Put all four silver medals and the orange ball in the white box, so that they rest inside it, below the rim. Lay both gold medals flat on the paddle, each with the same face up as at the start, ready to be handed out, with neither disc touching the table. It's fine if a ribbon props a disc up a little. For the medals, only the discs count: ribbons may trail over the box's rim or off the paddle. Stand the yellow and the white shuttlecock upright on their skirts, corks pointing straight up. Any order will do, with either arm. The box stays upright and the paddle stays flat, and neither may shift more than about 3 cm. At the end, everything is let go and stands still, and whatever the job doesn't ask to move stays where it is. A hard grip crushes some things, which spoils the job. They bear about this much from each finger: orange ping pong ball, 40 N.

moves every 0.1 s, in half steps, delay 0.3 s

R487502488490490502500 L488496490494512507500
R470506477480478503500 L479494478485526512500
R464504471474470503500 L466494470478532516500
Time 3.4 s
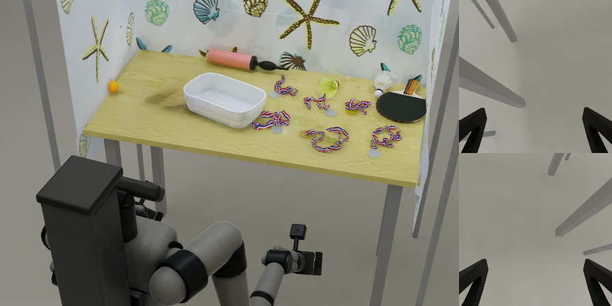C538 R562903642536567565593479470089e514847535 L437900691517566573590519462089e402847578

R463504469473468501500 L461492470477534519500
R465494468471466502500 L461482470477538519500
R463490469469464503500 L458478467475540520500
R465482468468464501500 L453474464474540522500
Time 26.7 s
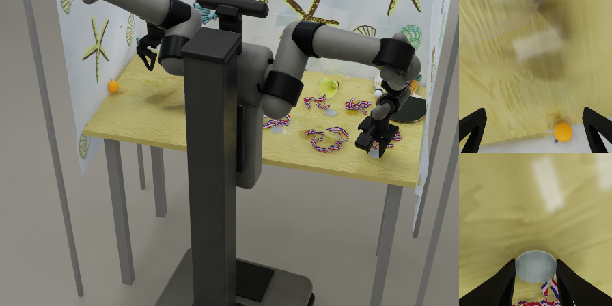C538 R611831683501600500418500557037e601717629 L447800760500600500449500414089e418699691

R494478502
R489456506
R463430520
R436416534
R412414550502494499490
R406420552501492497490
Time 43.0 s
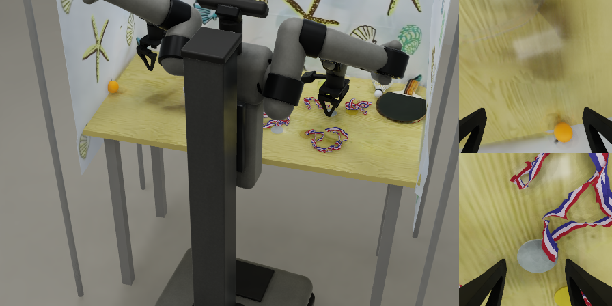C538 R585829736499600499547501588054e607741663 L447800760500600500449500414089e418699691

R500508504
R499508503
R500500500
hold
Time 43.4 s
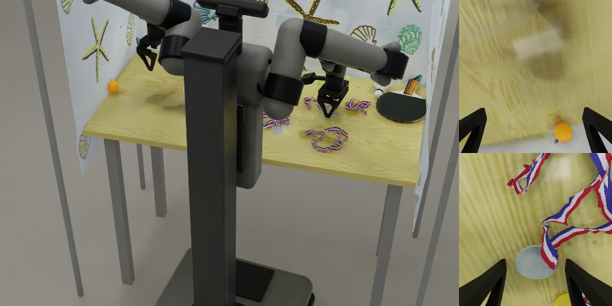C538 R584831736499600499547501588054e607742664 L447800760500600500449500414089e418699691

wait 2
R498500501500500500470
R498498501500500500470
R498498501500500500482
R497498499500500500488
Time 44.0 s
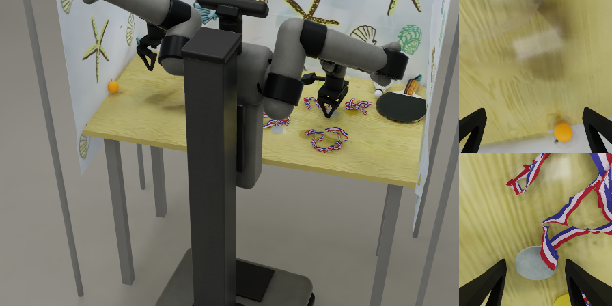C538 R584831736499600499547501588054e607742664 L447800760500600500449500414089e418699691

R497498499500500500488
R500500500500500500488
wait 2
R496476500
R491452499
R465422504500498500490
R440408505498494501490
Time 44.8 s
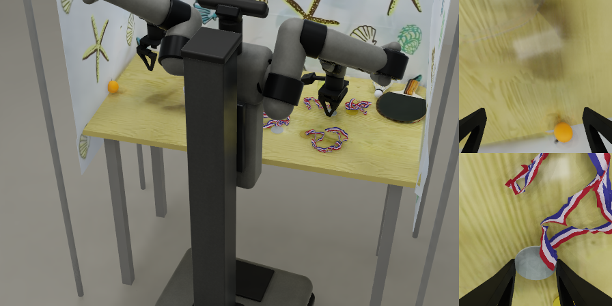C538 R585831736500600500547500588037e607742664 L447800760500600500449500414089e418699691

R404412512500474500490
R381426512498458501490
R368444512498446501490
R368452519502442499490
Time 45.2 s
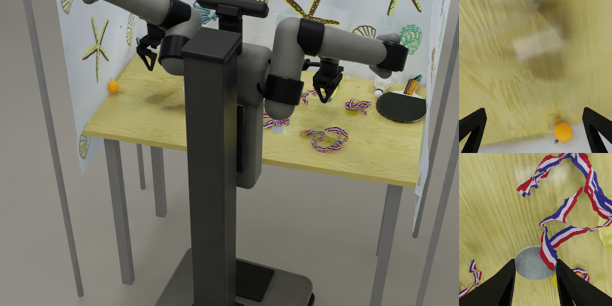C538 R577817737500600500544500590037e606736665 L447800760500600500449500414089e418699691

R363466514500438500490
R359476511500438500490
R360486513500438500490
R363496514500436500490
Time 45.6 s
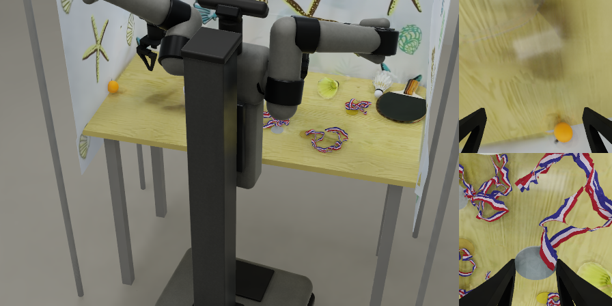C538 R556808740500600500515500599037e602731674 L447800760500600500449500414089e418699691

R367510515499436498490
R366518511499436498490
R369534508499440498490
R373544508499442498490
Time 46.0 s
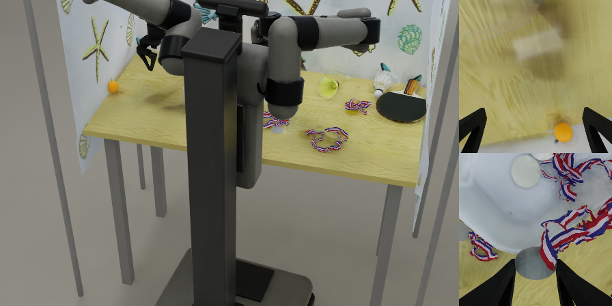C538 R527805743499600501471499596037e593731689 L447800760500600500449500414089e418699691

R400564501497458497490
R423572499497476499490
R456566497497490499514
R477552502500496500513
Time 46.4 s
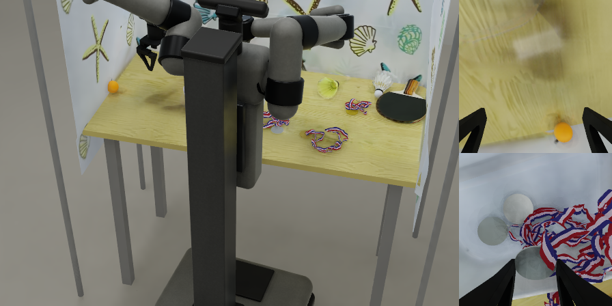C538 R499813746500600502432499573037e577738704 L447800760500600500449500414089e418699691

R490526502500498500510
R496508500
hold
hold
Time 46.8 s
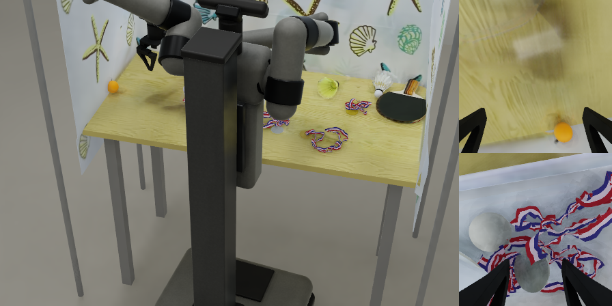C538 R491824746500600500427500568048e569745709 L447800760500600500449500414089e418699691

hold
R511484494500496500500
R521468488
R548446469500482500500
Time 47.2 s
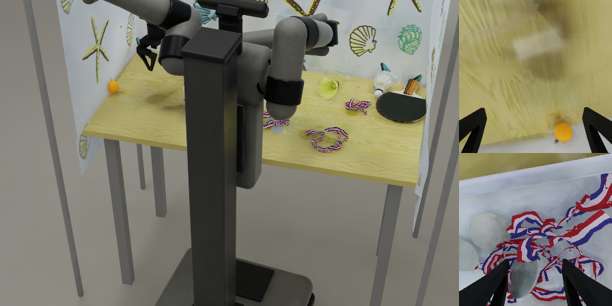C538 R491825746500600500427500568048e569745709 L447800760500600500449500414089e418699691

R568430458500470500500
R595428446500462496505
R609430443500460496505
R614438435500458496505
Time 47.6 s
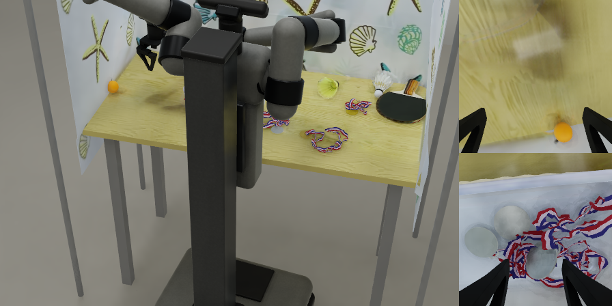C538 R495818742499600501420499560048e575740705 L447800760500600500449500414089e418699691

R616446434501456497500
R616472432501454497500
R615490436502456499500
R596530443502464499500
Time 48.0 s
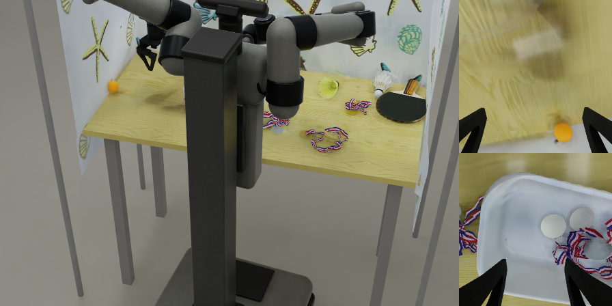C538 R515806728500600499405500531054e591727688 L447800760500600500449500414089e418699691

R578562450500472500500
R546586462498484501500
R526596473
R510582488
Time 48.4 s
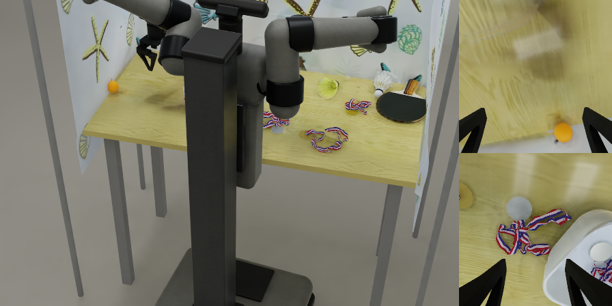C538 R536808717501600502400501501055e600722670 L447800760500600500449500414089e418699691

R503564497
R496530500
R497510497
hold
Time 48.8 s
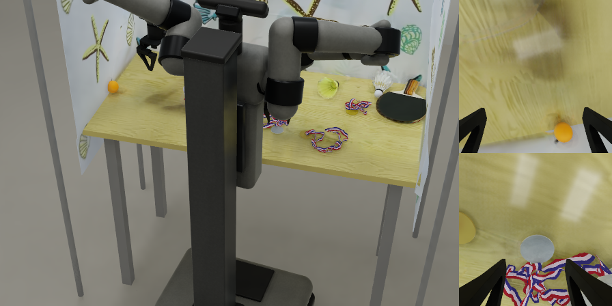C538 R541824712501600501400501495055e603730668 L447800760500600500449500414089e418699691

hold
hold
hold
R500502500500484500500
R502506499500470500500
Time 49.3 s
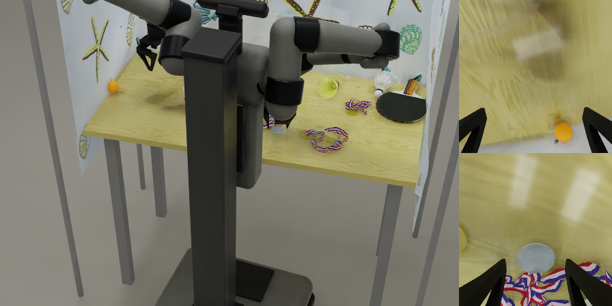C538 R541827711501600500400501495055e603732670 L447800760500600500449500414089e418699691

R502512499500474500500
R502514499500486500500
R501512497498492501500
R501510497
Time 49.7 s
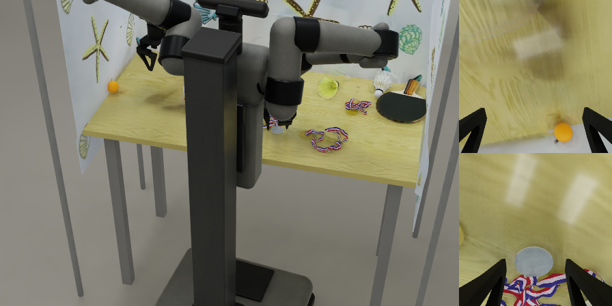C538 R541828711500600501401501484055e602733671 L447800760500600500449500414089e418699691

R502508499
R501508497
R501508497
R502508499
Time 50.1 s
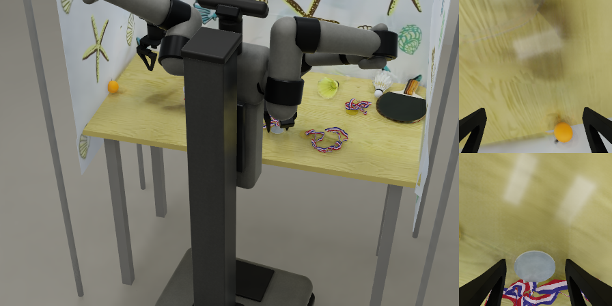C538 R541830711500600501402500479055e602734672 L447800760500600500449500414089e418699691

R500500500
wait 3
R500500500500500500470
R500498500500500500470
R499498498500500500482
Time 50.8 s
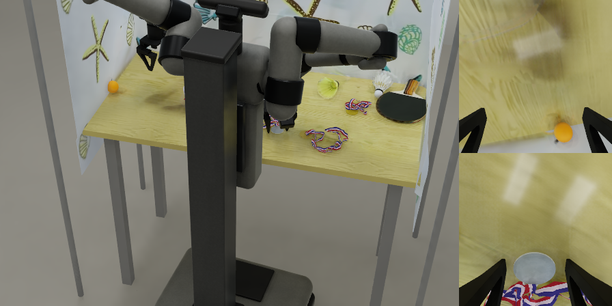C538 R541831711500600501402500479055e602734672 L447800760500600500449500414089e418699691

R499498498500500500488
R499498498500500500488
R500498500500500500488
R500474500
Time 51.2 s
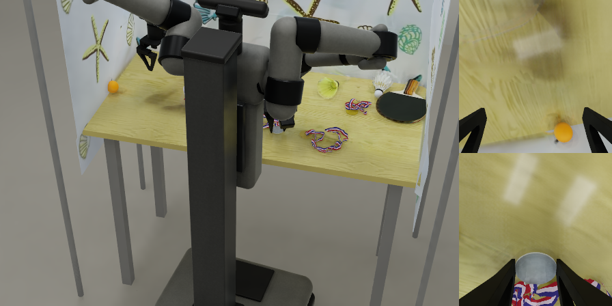C538 R541831711500600501402500479037e602734672 L447800760500600500449500414089e418699691

R498448501
R486408509502502499490
R478384521503506497490
R452392532503524497490
R433412538503544497490
R415452540501554497490
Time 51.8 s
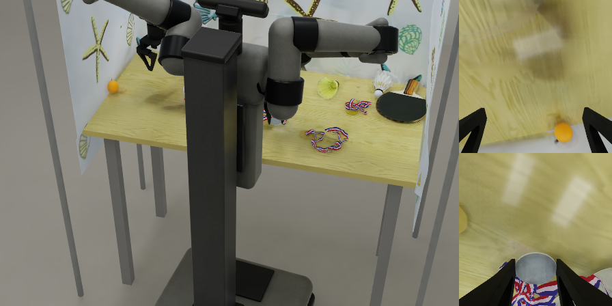C538 R538820712499600499402499482037e601728671 L447800760500600500449500414089e418699691

R410480539501558497490
R409520538499560498490
R407544532497558499490
R421570518496542500490
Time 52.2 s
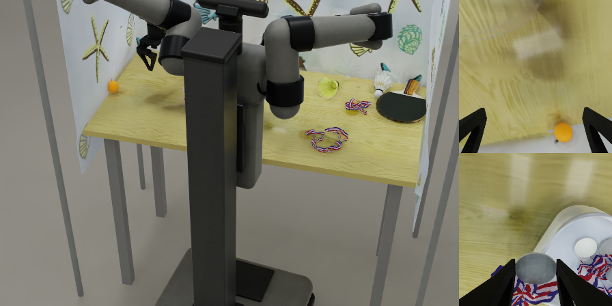C538 R524806720500600501401499516037e596722677 L447800760500600500449500414089e418699691

R444584516497530499490
R469572507498514501514
R481554505501502502513
R492526503500500500510
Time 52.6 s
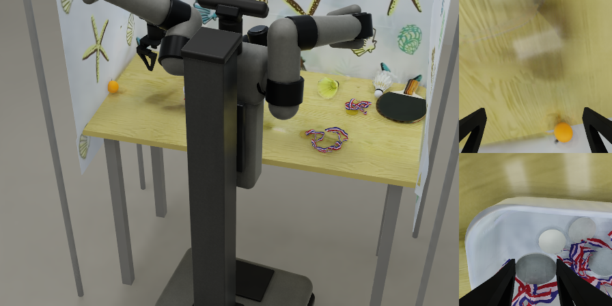C538 R509813726500600501413499548037e588731693 L447800760500600500449500414089e418699691

R498510501
hold
R503498503
R503498503
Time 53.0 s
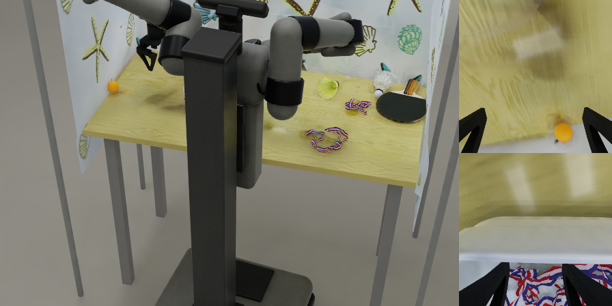C538 R505825727500600499416500554048e584739698 L447800760500600500449500414089e418699691

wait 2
R503476501 L482506502502496506500
R504454500 L465516504504492511500
R522422496502506499500 L433532508512484527495
R539408484500510500500 L408546506515476539495
R573422473499528498500 L394554503517474545491
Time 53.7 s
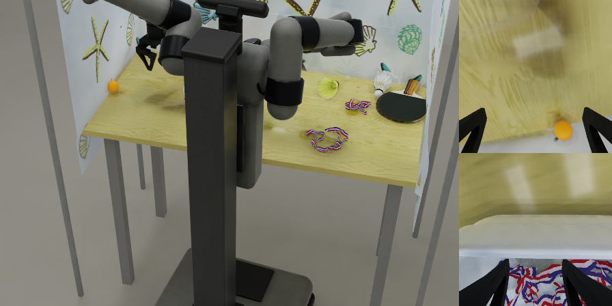C538 R505824727500600500416500554048e584739698 L446800760499600501449500414089e418699691

R599444468501542497500 L391558504517474545491e482544539
R618478457499550498506 L408556500512478538491e478554538
R624500454499552498506e541444374 L433552503510482526491
R624522454498554501505e526452380 L455538506506492515491
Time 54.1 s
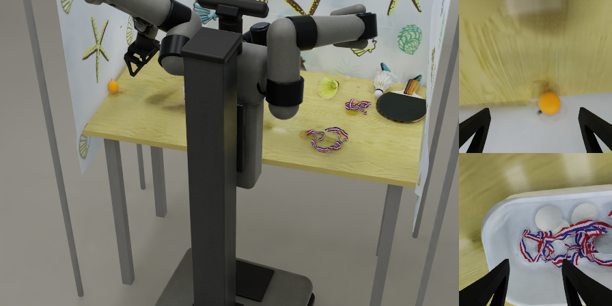C538 R514807725499600501424499565048e592728687 L426809764469594512465500406079e418702696

R620528460502552499500 L465530504500498506493
R613544460502550499500 L485512506
R604554459502546499500 L495502504
R584560469502536499500 L503500503e493510492
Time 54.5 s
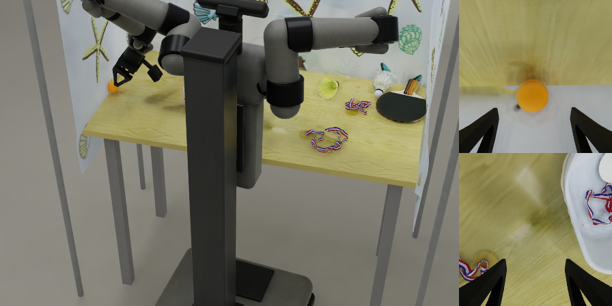C538 R539809716500600500452500588054e600720664 L413819764453587512476500403065e415710702

R573564473500528500500e500502477 L503500503e490510491
R543552484501514502500e498500501 L503498503
R520538491 L502494506
R498514505
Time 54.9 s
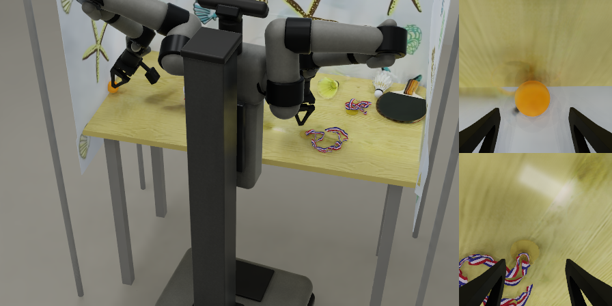C538 R558820708501600501480500598055e602719651 L411820764452587512475500403063e414712703

R492504501
R494500500
R494500500
R494500500
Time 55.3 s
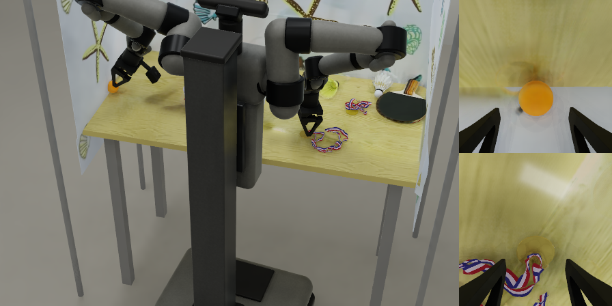C538 R563827707501600501484499599055e602720651 L412820765452587513475501403063e413712702

R496500500
R496500500
hold
hold
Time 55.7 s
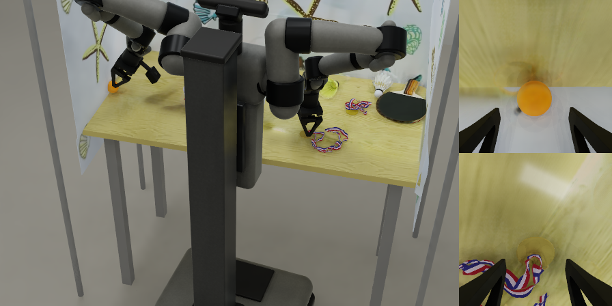C538 R563827707500600501484499599055e602720651 L412820764452587513475501403063e413712702

hold
R499502498 L496504501
R499504498 L492508503
R499506498 L492510503
R500506500 L492512503
R500508500 L492514503
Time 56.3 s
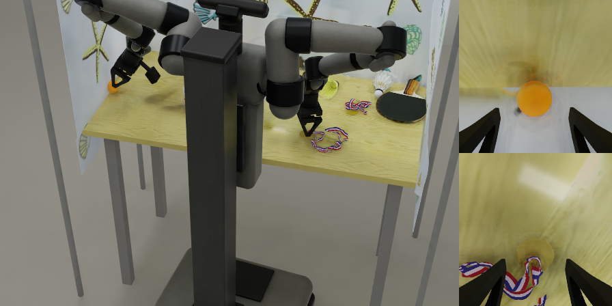C538 R562827707500600501484499599055e602720651 L411820765452587513475500403063e413713702

R503506501e495494517 L492512503
R503506501e495492517 L494512502
R504502505 L494512502e493516498
R500500506 L494514502e493516498
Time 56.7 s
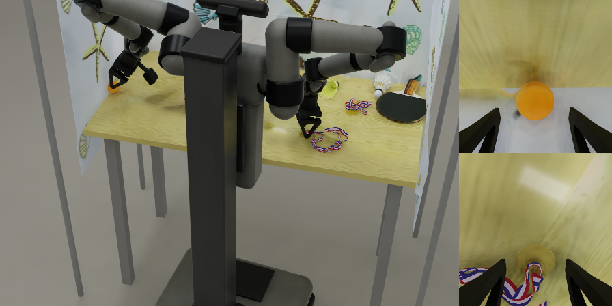C538 R561829706499600500483499599055e602721652 L409822765452587512476500403063e413714703

R502502506 L499510509
R501502504 L497502516
R503502501 L495506508
R503502503 L496510506
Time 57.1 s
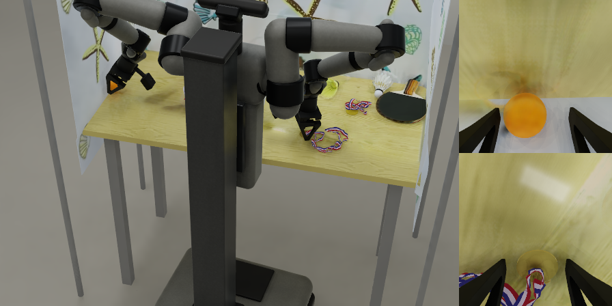C538 R561830706499600500482499598055e602721654 L408826764452587511476499403063e412717703

R505504502 L496510508
R500500500500500500500 L500500500
L500500500
R502498499
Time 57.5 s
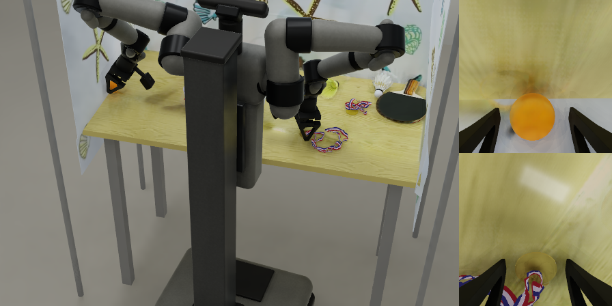C538 R561831707499600501482499598055e602721655 L406827765452587512476500403063e411718703

R502496499
R502494499
R501494497
R501494497
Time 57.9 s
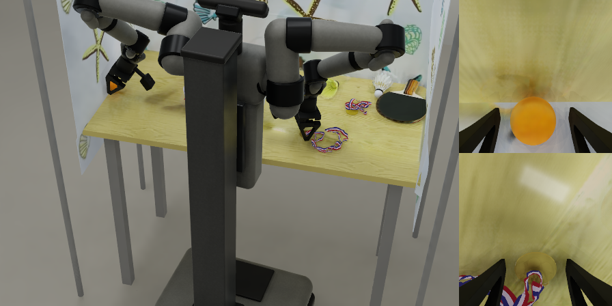C538 R561831707499600501482499598056e602721655 L407827766452587512475500403063e411718704

R501494497 L497500499498498501495
R502492499 L497498499498498501495
R502494499500500500469 L499498503500500500491
R502496499500500500469 L500498500500500500491
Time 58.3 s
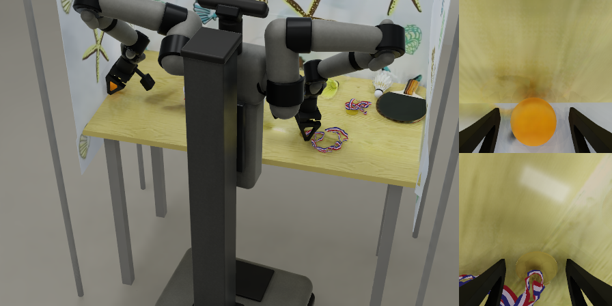C538 R561831706499600501482499598056e602721655 L407827766453587513475500403062e411718704

R501496497499500498481 L500498500500500500491
R501496497499500498488 L500498500500500500491
R502496499500500500488 L500498500500500500491
R500496500500502500488 L500498500500500500491
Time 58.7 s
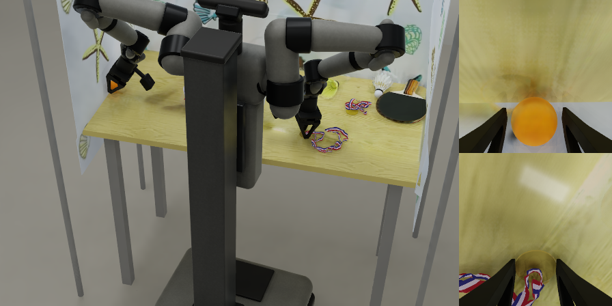C538 R561831707499600501482499598037e602721654 L407827766452587513475500403049e411718704

L500498500500500500491
R498496501 L500498500500500500491
L500498500500500500495
L500498500500500500495
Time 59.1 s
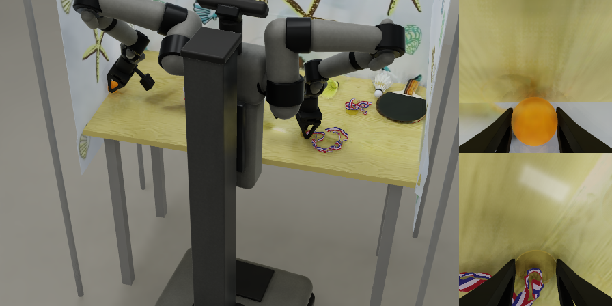C538 R562830706499600501483499598037e602721654 L407827766452587513475500403039e411718704

L500498500500500500495
L500498500500500500506
hold
hold
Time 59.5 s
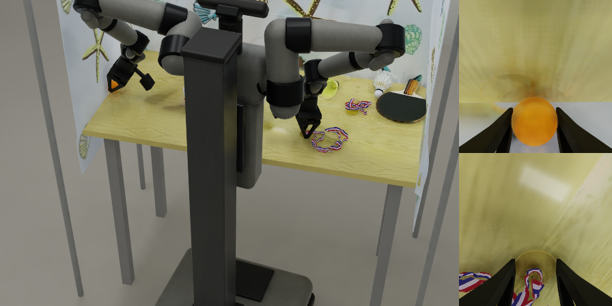C538 R562830706499600501482499598037e602721654 L407827766452587513475500403039e411718704

R504476500 L512482498
R510454503 L522466496
R533426515500504500490 L550450490498502494500
R555408527503508501490 L565438487498502490500
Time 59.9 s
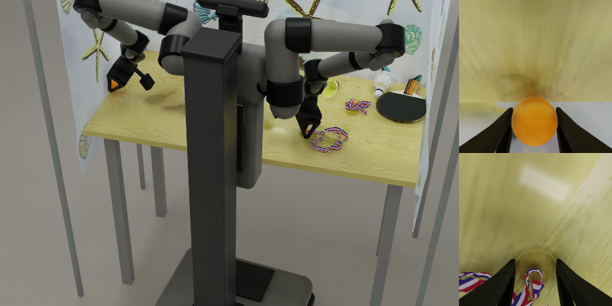C538 R562830706500600501483499599037e601720653 L407827766452587512475500403039e412718703

R587404540504524499490 L589436482496504484500
R602414541502540499490 L599440479494506483500
R621430545499550498490 L609448477493508481500
R623440544499554498490 L613452478494508479500e492500473
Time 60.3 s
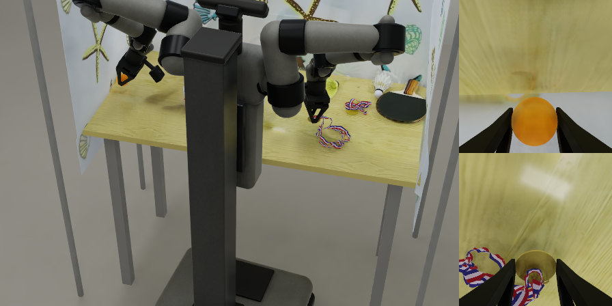C538 R569815709499600500488500599037e599713643 L418818763457590511473499404039e413712699

R627458545499558498490 L618458478494508479500e485518478
R625472545500558500490 L628464483495512476500
R625498546498560501490 L631468492499512475500
R622514547496560501490 L630480482495510476500
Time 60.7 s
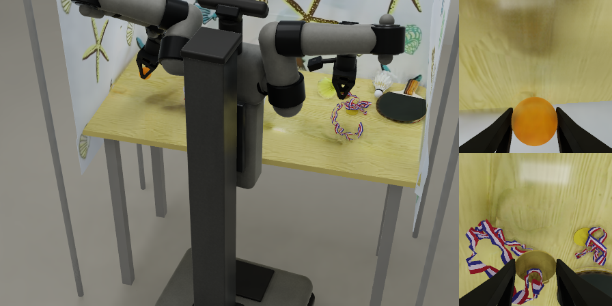C538 R592800718500600501522499597037e597710638 L439809756470595506469496405039e413709694

R610548543496554501490 L631500473494510477500
R595572539499548503490 L628512477494510477500
R566594529498530501490 L613536478494510479500
R547602519498518501490 L601552478496508482500
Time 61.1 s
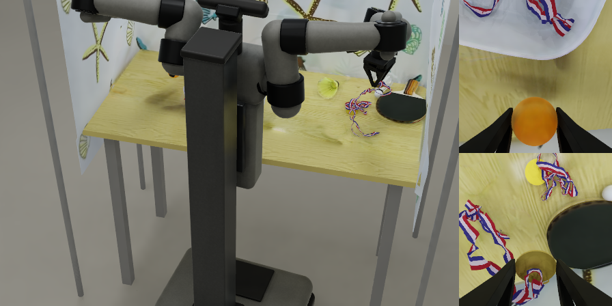C538 R618798728501600501561499579037e600713647 L463805752486599504463499407039e412715698

R523592515498506501490 L569566479495504491500
R513580512 L546572485496502495500e534540558
R505562509 L523564492e530522540
R505550507 L516540503
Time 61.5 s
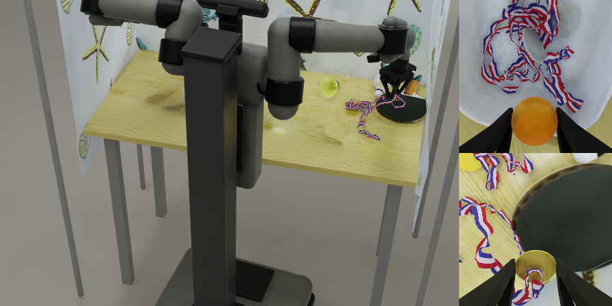C538 R632814732500600499577500564037e604723659 L484811749499600502458501409039e415723710

R507526506504498499514 L516512509504504499518
R505510507504498499513 L504506500500502500518
R507502506503500497510 L503504497500500500512
R505500507 L501504497
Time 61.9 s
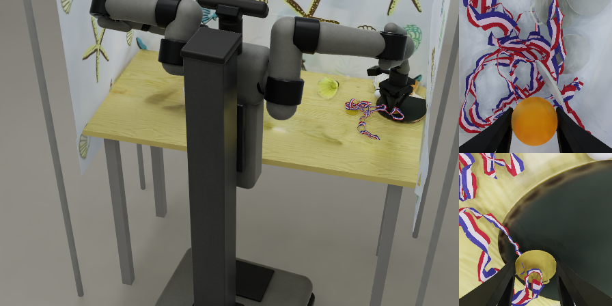C538 R632825733499600499577502564037e605729664 L488822747501600500458500409039e419729717

R504502505 L500502496
R503502503 L501502497
hold
hold
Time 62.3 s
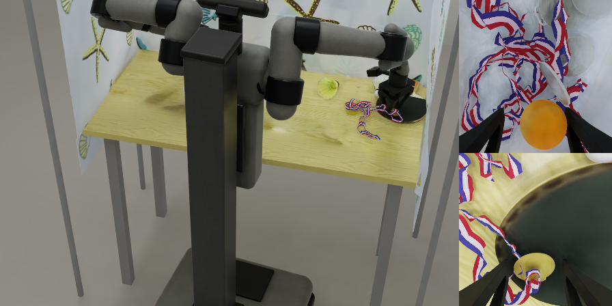C538 R632826734499600500577501564049e605730664 L488823747501600500457501410055e419729718

hold
hold
hold
hold
